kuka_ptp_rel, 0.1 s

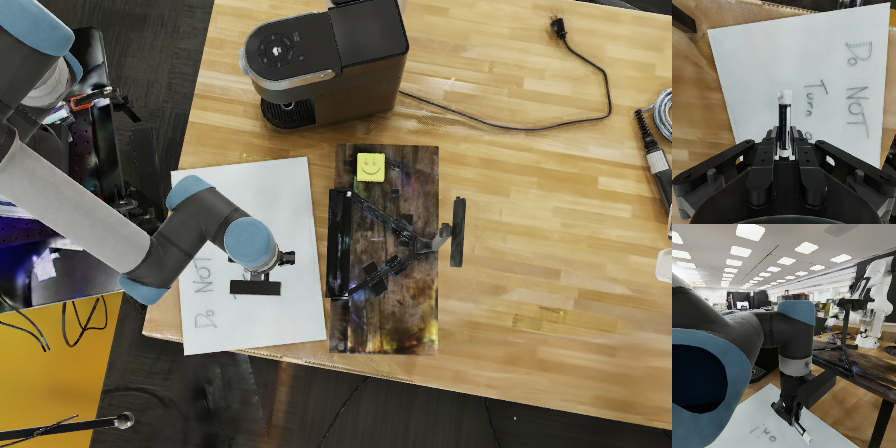R joints -220 -66 114 -137 -90 54, 495 -242 91, -1 0 -100, -100 8 1, 16. Camera 633 -402 1479, 1 16 -99, 100 -4 0

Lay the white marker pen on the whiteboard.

PTP_REL {A1 0.01, A2 0.62, A3 0.04, A4 -0.64, A5 -0.02, A6 0.01}
GRIP(0.1)
